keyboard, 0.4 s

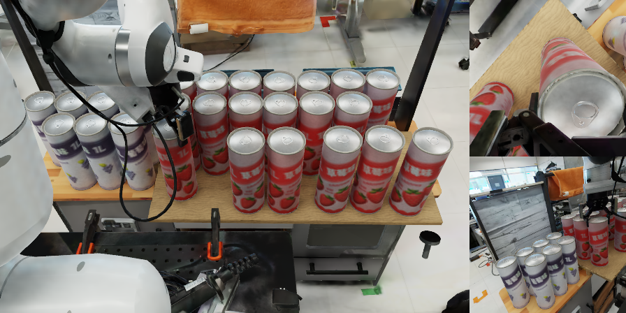R -166 657 654, 0 100 0, -68 0 73, 79. Camera 908, -3 75 67, 100 4 0

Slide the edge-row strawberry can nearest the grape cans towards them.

> r4 s1 z10
